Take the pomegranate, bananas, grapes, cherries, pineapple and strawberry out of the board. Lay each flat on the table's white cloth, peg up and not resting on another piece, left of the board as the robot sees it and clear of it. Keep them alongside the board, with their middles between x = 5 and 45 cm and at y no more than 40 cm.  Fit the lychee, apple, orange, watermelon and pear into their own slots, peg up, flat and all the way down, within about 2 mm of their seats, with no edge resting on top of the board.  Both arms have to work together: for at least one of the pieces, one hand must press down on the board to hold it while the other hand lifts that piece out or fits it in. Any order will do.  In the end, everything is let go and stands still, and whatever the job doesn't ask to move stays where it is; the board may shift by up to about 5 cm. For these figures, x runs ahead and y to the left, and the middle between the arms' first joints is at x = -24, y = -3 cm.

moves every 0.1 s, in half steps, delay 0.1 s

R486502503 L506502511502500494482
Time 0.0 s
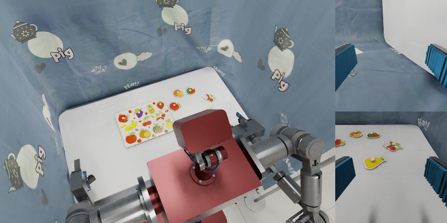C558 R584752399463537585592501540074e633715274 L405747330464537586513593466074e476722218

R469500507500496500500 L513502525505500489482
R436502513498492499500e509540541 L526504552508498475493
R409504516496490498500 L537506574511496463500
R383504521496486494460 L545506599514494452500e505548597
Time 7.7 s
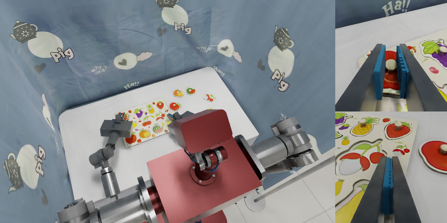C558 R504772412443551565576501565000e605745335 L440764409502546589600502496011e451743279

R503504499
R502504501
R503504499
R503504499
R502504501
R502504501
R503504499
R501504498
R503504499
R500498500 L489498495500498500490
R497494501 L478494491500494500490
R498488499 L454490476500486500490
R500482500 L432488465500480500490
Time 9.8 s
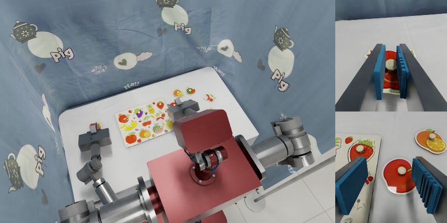C558 R511763427467566568590501543047e588740348 L405765392471546584595503531011e456744271

R510514528493512497500 L498524499
R501514507 L500520500e507498499
R499510502e512496522 L500512500e508498501
R500506500e515494526 L501506498
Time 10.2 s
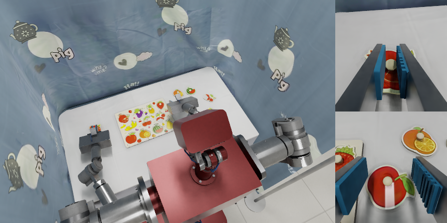C558 R512766432474570566593501536047e585737354 L404770392471546584595504531011e456744270

R503502503
hold
hold
hold
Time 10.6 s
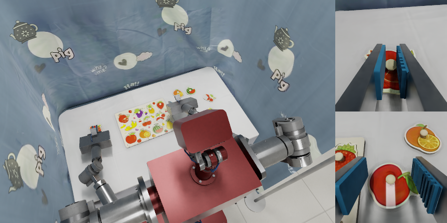C558 R512767432473570566593501536047e586737356 L405770392471546584595503531011e456744270

R502502501500500500478 L500500500500500500520
R502504501500500500478 L500500500500500500520
R500512500500500500491 L500494500500500500509
R500518500 L500486500
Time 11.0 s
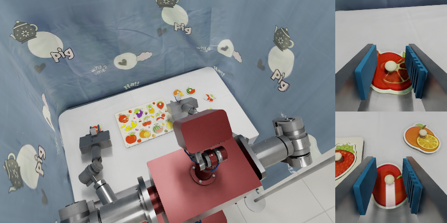C558 R512767432473570567593501536027e587737356 L405770391471546584595503531030e457744271

R503522499e514498514 L502476501
R503522499e515498515 L506470502498502499500
R504518502 L529470503493510497510
R500510500 L549468507489518495510
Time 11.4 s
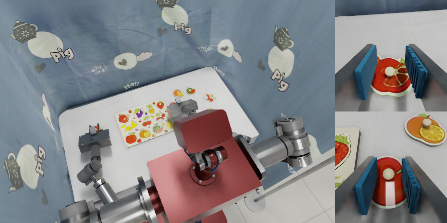C558 R512772432474570566593501536025e589737358 L406766391472547584595503530033e457743273

R500506500500500500475 L578478511481528494500
R500502500500500500475 L601488512474538494500
R500500500500500500489e505494515 L616494513472544495500
R500500500500500500489e506494518 L624498515468546498500
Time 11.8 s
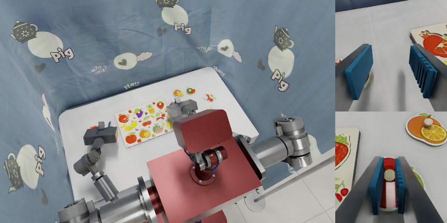C558 R512772432473570567593501536012e589737358 L424762393494561579600501507039e455742281

R502496501500500500489 L615502515471542501500e467480569
R500492500 L602504514475538503500e469478563
R500482500 L572512508481528503500
R500472500 L552516506488520504500
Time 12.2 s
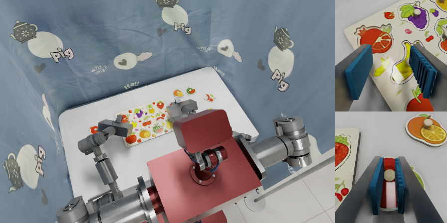C558 R512771432473570567593501536012e590736360 L447763396515576564597500477039e450738294

R499472502 L527516503493510501500
R500476500 L508514501e482502501
R500486500 L502510501e477504497
Re504492517 L500506500
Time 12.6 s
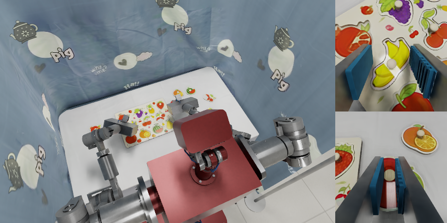C558 R513767432474570567593501536012e589735361 L453767396519579558596499471039e449737296

Re506492518
hold
hold
hold
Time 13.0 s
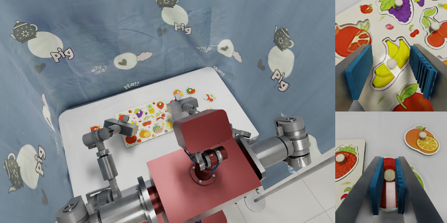C558 R512766432473570566593501536012e590735362 L453767396519579558596499471039e448737296

hold
hold
hold
hold
L500506500500500500485
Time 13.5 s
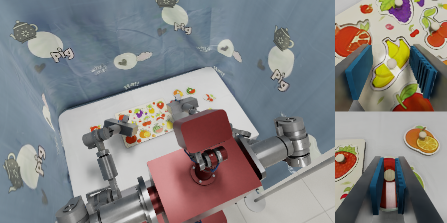C558 R512766432473570566593501536012e590734363 L453767396519579558596499471039e448737296

L500510500500500500485
L500516500500500500494
L502520501
L503518499
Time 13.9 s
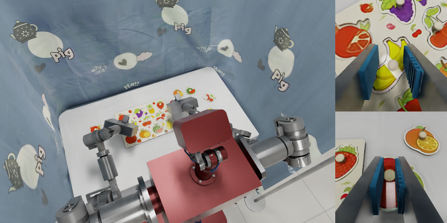C558 R512766432473570566593501536012e590734363 L452769397519579559596499471026e448737295

L501510498
L500504500500500500474e487502499
L500502500499500502474e487500501
L498502499499502502490
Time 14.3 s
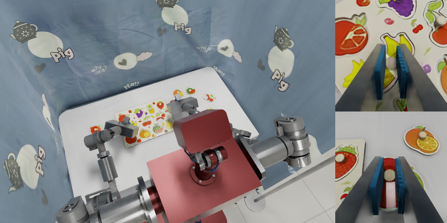C558 R512766432473570566593501536012e590734363 L453771397519579559596499471011e447738294

L500500500500502500490
L500500500500500500490
hold
hold
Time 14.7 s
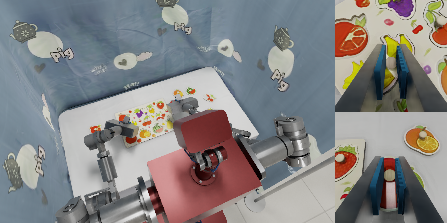C558 R512766432473570566593501536012e590734363 L453771397519579559596499471011e447738294

L500496500
L500492500
L500482500
L500472500
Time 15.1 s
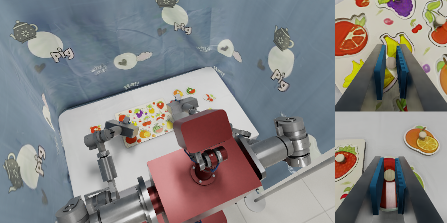C558 R512766432473570566593501536012e590734363 L453770397519579558595499470011e446738295

L499474502
L499478502
L500488500
hold
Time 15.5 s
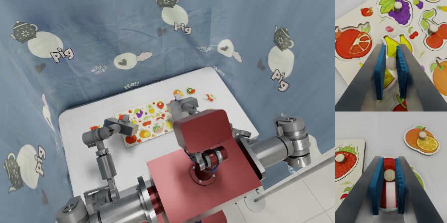C558 R512766432473570566593501536012e590734363 L453766397518579558595500470011e446737297

hold
hold
R490498492501496498490 L488496493500496500490
R483496484501492498490 L476492484500492500490
R462490467500480500490 L449486466500480500490
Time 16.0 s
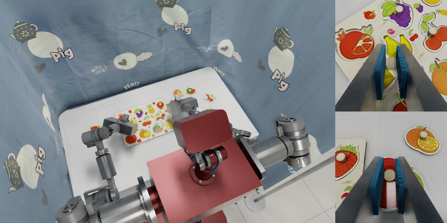C558 R511766431473570566593501538012e590734363 L452764396518579559596500472011e446737296

R443486450500472500490 L426486448500472500490
R424486432500462500490 L405492430500466500490
R410486419500454500490 L390498420500460500490e524516454
R405490415499452502490 L390506420498460499490e537512457
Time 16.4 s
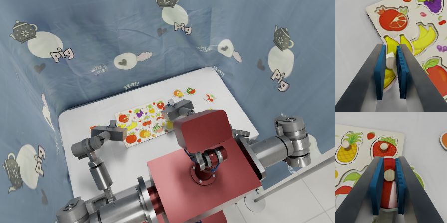C558 R499764420459570558581500558012e588734363 L434761384504578562600500494011e445741288

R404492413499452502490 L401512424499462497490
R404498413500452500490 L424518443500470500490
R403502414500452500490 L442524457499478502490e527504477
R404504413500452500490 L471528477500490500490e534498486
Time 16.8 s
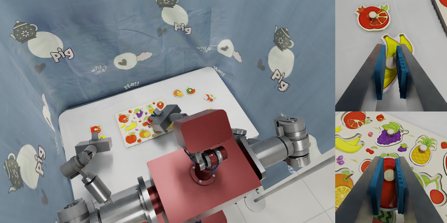C558 R478762401440570539555501584011e583731364 L415764370489579560598500519011e449743280

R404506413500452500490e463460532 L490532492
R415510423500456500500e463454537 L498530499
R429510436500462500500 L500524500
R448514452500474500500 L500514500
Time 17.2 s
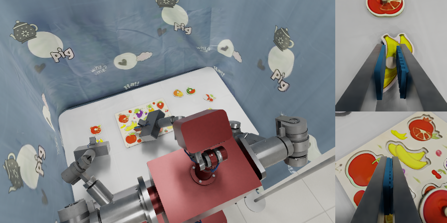C558 R459764384430570516524501597000e576724369 L412770368487579560598500522011e453743277

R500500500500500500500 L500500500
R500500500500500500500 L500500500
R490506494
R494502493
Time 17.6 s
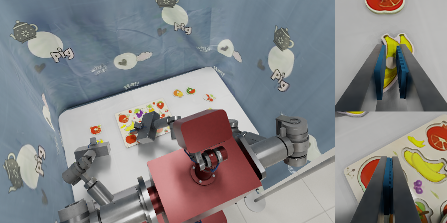C558 R455765381430570512517501598000e573722369 L412771368487579560598500522011e454743276

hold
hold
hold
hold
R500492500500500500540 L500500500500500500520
